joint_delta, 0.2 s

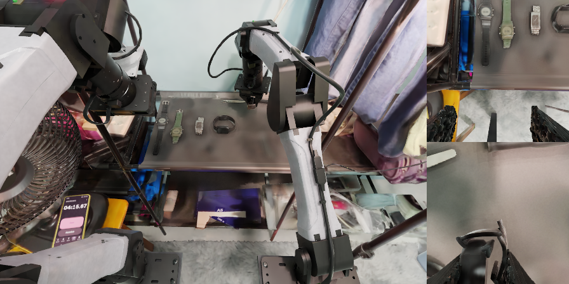R joints 12 146 141 -80 9 29, 501 -105 68, 11 -14 -98, -31 -95 10, 25. L joints -5 65 75 -70 -2 -5, 258 177 254, 48 0 -87, 0 -100 0, 59. Camera -88 7 573, 63 2 -77, 3 -100 -1

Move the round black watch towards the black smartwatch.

R473496506461408177495 L500500500500500500501
